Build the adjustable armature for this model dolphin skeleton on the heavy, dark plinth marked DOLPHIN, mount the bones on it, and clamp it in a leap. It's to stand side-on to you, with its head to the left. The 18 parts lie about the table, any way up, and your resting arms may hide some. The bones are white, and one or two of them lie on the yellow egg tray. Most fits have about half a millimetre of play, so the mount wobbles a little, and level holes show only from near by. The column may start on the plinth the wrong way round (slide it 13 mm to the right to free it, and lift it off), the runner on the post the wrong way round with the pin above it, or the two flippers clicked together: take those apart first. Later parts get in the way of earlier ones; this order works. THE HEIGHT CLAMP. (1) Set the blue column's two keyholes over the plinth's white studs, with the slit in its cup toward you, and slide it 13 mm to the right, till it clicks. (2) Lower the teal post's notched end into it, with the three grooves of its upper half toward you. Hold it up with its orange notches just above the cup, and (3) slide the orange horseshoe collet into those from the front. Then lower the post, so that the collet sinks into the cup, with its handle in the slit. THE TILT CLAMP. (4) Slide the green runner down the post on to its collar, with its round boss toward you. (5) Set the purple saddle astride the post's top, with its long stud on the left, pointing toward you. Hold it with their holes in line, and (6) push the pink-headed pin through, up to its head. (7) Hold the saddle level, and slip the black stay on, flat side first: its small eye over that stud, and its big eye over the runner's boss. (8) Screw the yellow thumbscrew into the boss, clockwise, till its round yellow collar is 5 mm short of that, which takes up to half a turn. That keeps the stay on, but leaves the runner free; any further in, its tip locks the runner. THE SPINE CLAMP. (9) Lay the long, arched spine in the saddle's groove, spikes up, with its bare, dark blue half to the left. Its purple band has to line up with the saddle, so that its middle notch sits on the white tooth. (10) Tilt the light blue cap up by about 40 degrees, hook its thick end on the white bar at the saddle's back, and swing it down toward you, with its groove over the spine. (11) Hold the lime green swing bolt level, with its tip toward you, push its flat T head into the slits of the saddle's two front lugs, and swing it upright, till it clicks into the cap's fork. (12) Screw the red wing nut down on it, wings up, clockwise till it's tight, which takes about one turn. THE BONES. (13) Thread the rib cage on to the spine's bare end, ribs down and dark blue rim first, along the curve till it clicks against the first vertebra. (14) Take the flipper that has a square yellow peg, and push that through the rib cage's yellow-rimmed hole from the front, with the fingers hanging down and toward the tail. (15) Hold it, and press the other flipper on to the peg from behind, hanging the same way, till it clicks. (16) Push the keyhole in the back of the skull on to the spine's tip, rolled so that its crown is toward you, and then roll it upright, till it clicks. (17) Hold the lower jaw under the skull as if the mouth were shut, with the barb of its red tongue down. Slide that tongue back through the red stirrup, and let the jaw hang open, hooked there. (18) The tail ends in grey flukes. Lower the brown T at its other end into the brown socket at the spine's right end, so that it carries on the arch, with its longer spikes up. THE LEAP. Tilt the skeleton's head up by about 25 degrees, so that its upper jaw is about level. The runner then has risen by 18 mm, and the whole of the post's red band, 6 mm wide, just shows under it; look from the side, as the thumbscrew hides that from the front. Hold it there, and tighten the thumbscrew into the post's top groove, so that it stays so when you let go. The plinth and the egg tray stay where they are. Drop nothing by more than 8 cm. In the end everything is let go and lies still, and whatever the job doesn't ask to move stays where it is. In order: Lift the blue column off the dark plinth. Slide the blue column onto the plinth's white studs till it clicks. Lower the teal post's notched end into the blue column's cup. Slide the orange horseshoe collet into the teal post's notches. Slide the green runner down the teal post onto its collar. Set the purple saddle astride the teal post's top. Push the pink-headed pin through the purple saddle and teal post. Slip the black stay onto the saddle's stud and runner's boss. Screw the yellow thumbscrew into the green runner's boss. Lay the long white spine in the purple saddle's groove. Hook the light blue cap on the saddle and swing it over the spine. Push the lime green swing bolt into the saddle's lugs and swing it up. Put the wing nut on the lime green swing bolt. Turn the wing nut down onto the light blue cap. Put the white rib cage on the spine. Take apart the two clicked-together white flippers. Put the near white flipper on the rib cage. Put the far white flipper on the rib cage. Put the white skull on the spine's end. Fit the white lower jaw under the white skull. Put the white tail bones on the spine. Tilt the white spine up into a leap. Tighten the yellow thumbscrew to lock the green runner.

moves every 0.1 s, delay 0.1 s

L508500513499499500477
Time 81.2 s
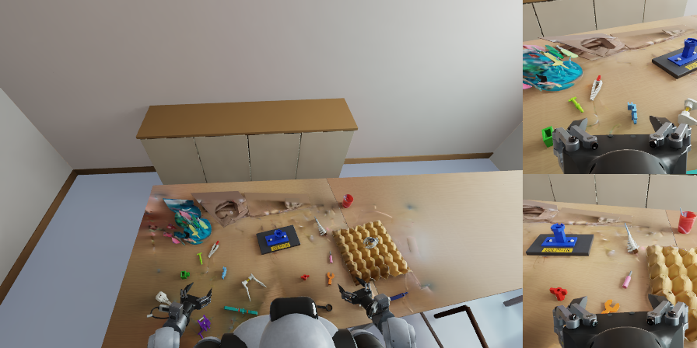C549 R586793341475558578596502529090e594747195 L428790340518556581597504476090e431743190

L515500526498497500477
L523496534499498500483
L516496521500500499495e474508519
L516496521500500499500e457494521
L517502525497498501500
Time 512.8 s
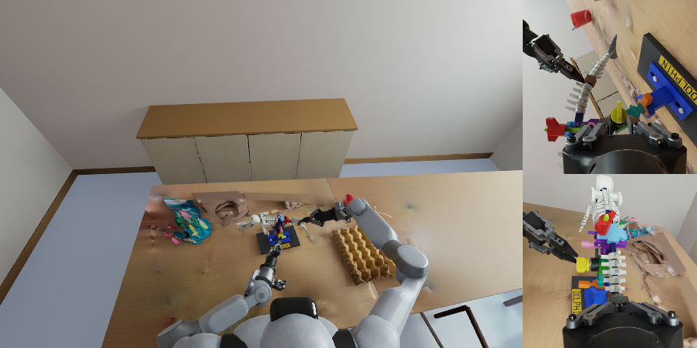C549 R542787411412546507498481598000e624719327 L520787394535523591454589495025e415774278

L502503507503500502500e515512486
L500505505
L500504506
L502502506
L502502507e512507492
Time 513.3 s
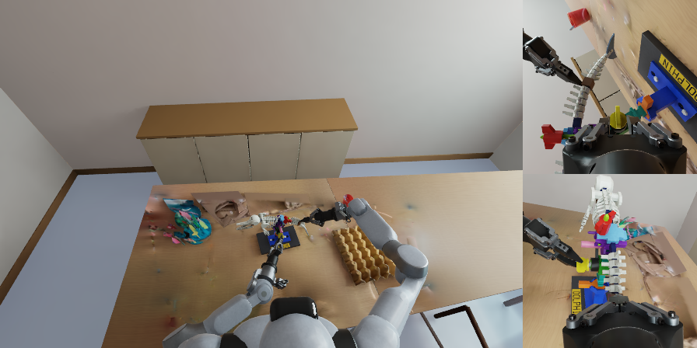C549 R542787411412546507498481598000e624719327 L522789397535521591452588498025e420777276

L501501507e513508490
L499503503
L498502502500500500475
L499501500500500500475
L499502500500500501485
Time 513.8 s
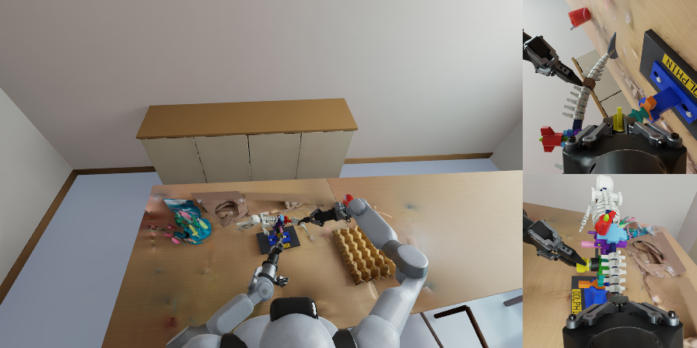C549 R542787411412546507498481598000e624719327 L522789399535521591452588498011e424779274

L499501500500500501495
L500500500500500500495
L500500500500500500495
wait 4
L500500500496499506495
L499500500492498512495
L500499500492499515495
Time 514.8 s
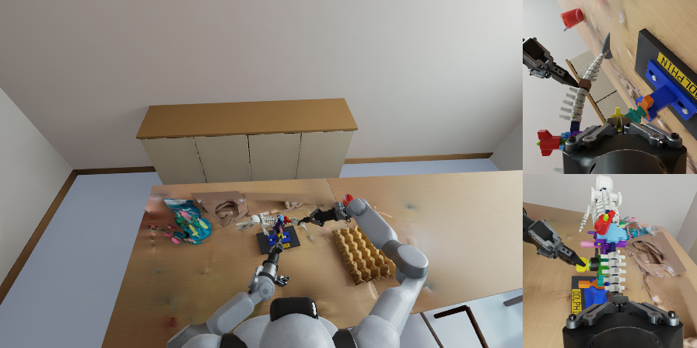C549 R542787411412546507498481598000e624719327 L522789399531529590444583493005e425779278

L500500500494499516495
L500500500495500516495
L500500500496500516495
L499500500496500517495
L500501501496500517495
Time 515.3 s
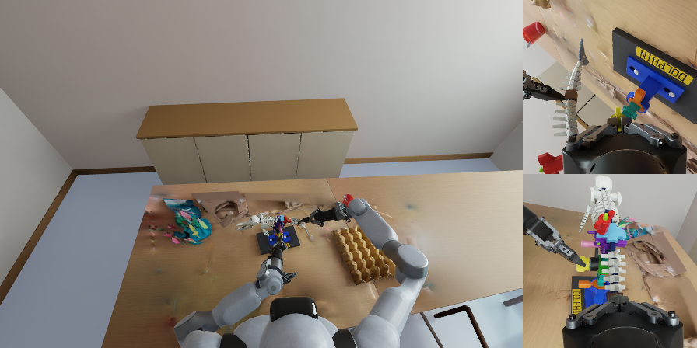C549 R542787411412546507498481598000e624719327 L522790399521544587424564486006e429777289

L499500501496500517495e512492529
L499500501496500517495e513492529
L499500501496500517495
L499500501496500517495
L499500501496500517495
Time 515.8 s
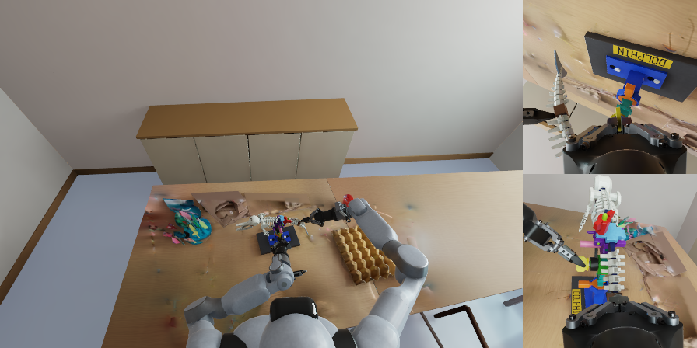C549 R542787411412546507498481598000e624719327 L522792399506554584408536483006e435774301

L499500501496499517495
L499500501497499510495
L499500501499500503495
hold
hold
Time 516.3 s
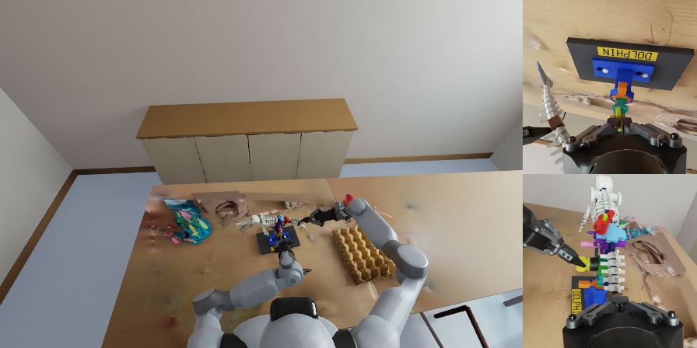C549 R542787411412546507498481598000e624719327 L521792399496558581403519482006e442773307

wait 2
L499500501500500500540
L500500501500499500540
L500500500500500500535
L502499500500500500516
L501500500500500500505
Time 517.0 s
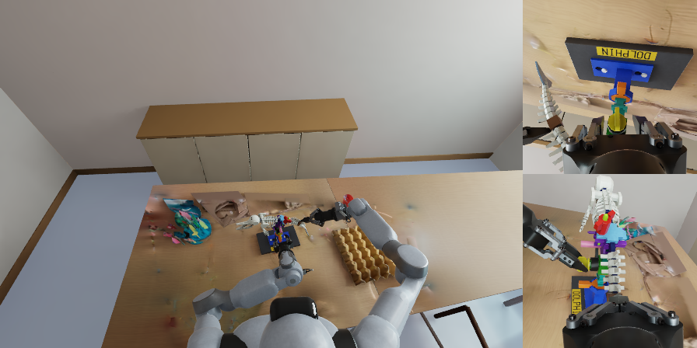C549 R542787411412546507498481598000e624719327 L521792399495558581403518481044e442773307

hold
hold
hold
L501497496502500492500
L501494491504500484500
L498495488504500481500
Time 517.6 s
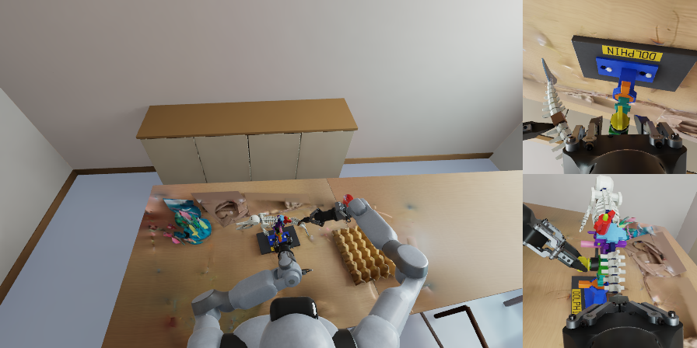C549 R542787411412546507498481598000e624719327 L522791399500557582405526482047e440773305

L499495489504500481500
L498497491504500481500
L497498492505500482500
L496500494504500482500
L497501495504500481500
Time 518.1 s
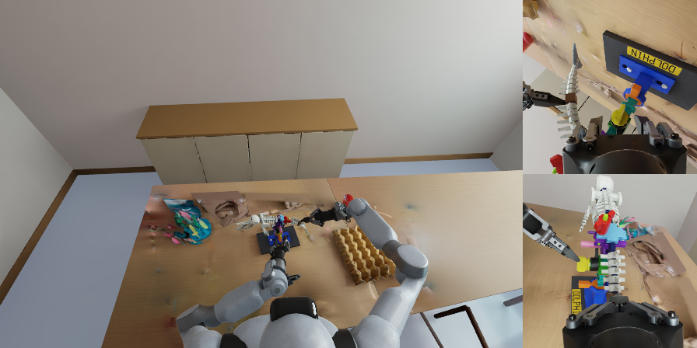C549 R542787411412546507498481598000e624719327 L522788395519546587420558486047e428776292

L495502497504499482500
L496504497504499482500
L496504498504500482500
L495507499503500482500
L494506500503499482500
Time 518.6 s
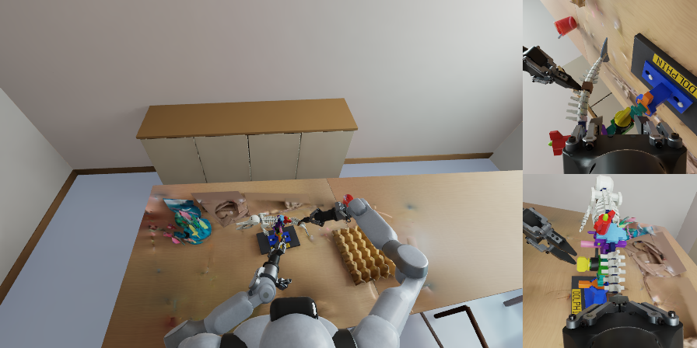C549 R542787411412546507498481598000e624719327 L522786394533530590445583493047e421777278

L495506499504499482500
L495507499504499482500e508508467
L494509499503499483500e513509467
L496508500503499482500
L496507500503499482500
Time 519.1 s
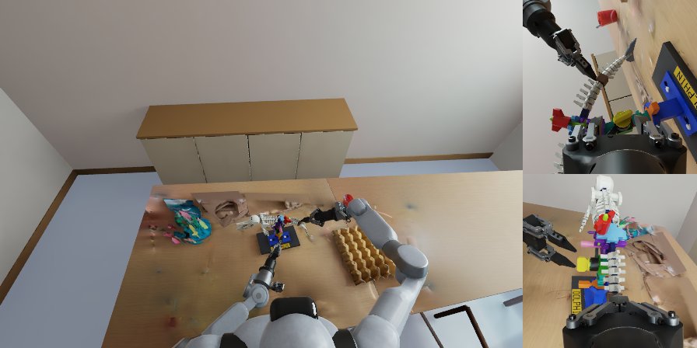C549 R542787411412546507498481598000e624719327 L521785393540509591476597500047e422779264

L497507500503499482500
L497507500503499482500
L498508500503499482500
L498508500504500482500
L498507500502500490500
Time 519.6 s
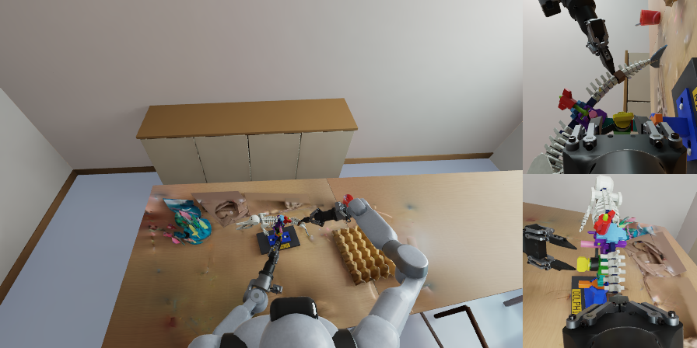C549 R542787411412546507498481598000e624719327 L520785393540488591511599508047e429782256

L497508500
hold
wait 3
L501501504500499502500
L501501508
L502499509501499502500
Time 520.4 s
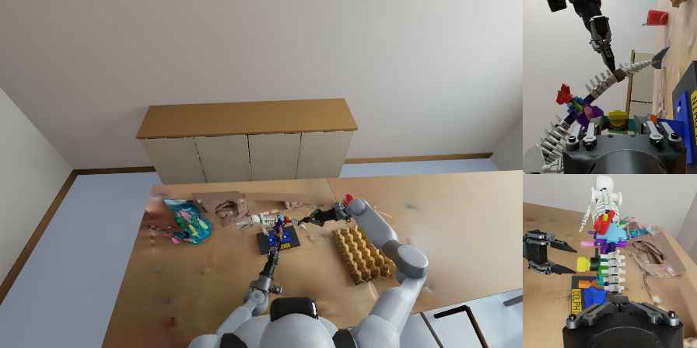C549 R542787411412546507498481598000e624719327 L519787394538486591515599509047e432784256

L502500507
L503500505
L503500505e497499510
L503499506e496499511
L502498506
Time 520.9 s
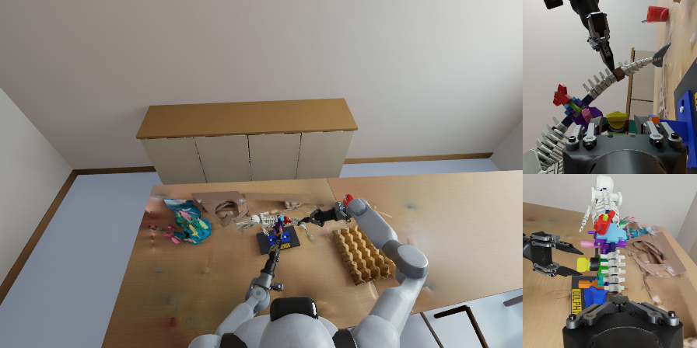C549 R542787411412546507498481598000e624719327 L520787397538486592514599510047e433784259

L501499504500500501460
L501500501500500501460
L501500500501500500464
L501500500500500500469
L501500500500501500469
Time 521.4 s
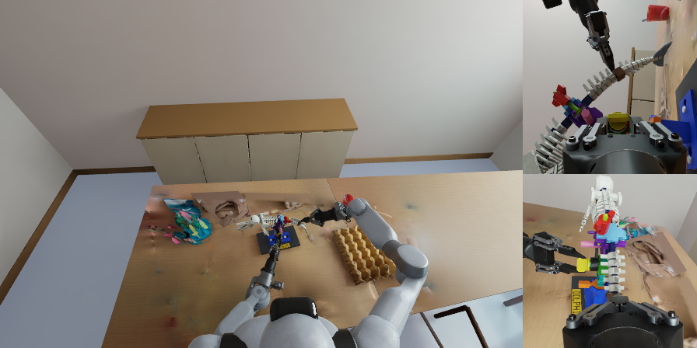C549 R542787411412546507498481598000e624719327 L520787398538486592513599510031e433784261

L501499500500501500469
hold
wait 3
L500500500496499507490
L499500500493498514490
L499499499493499517490
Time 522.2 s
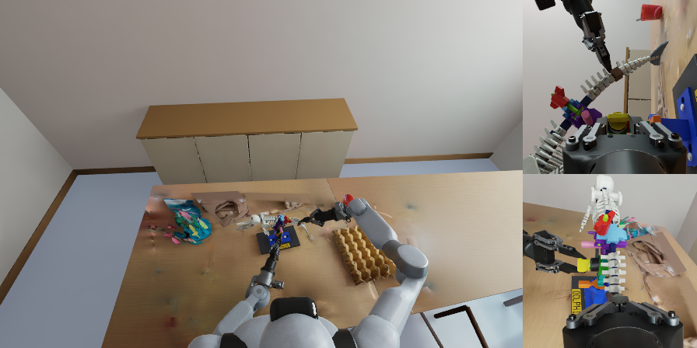C549 R542787411412546507498481598000e624719327 L521787398538492592505600507031e431783262

L499500499494500517490
L499499500495500517490e492496509
L499500500496499518490e497498508
L499500500495499517490
L499500500495500517490
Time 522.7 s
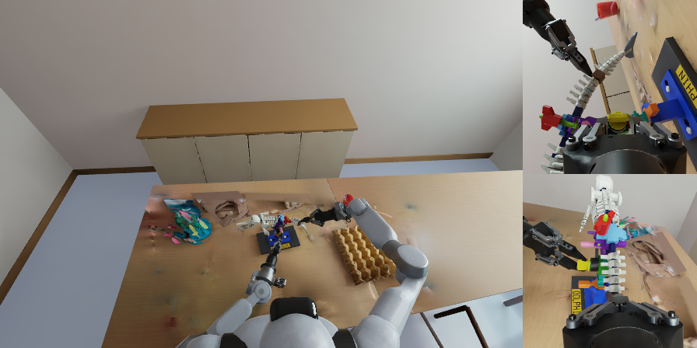C549 R542787411412546507498481598000e624719327 L521788399536513592473596497031e426781268

L499500500495500518490
L499500500496500518490e505500515
L499500500496500518490e507501515
L499500500495499517490
L499499500495499518490
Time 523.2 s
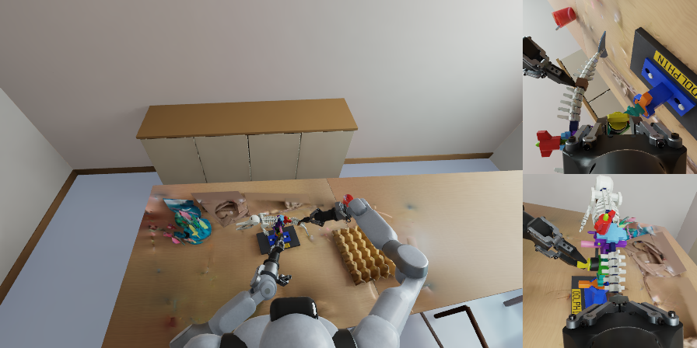C549 R542787411412546507498481598000e624719327 L521789399529531591443581490031e427780277

L499499500495499518490
L499500500495500517490
L499500501496500517490e508493530
L499500501496499518490e511492531
L499500501496499519490
